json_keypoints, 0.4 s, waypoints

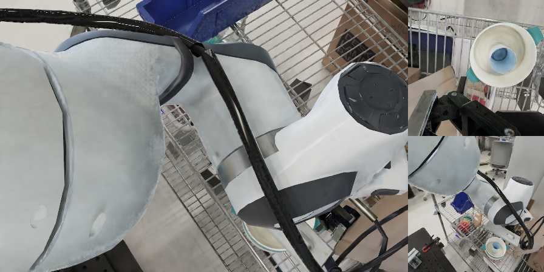R 602 -136 154, -1 -2 -100, -18 98 -2, 88. Camera 399 -193 825, 19 31 -93, 85 -53 0
{"arm": {"points": [604.0, -133.4, 274.3, 612.5, -189.5, 155.5, 592.4, -83.0, 153.2]}}

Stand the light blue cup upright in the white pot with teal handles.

{"arm": {"points": [590.3, -126.3, 278.3, 598.9, -179.4, 158.2, 581.0, -72.9, 158.4]}}
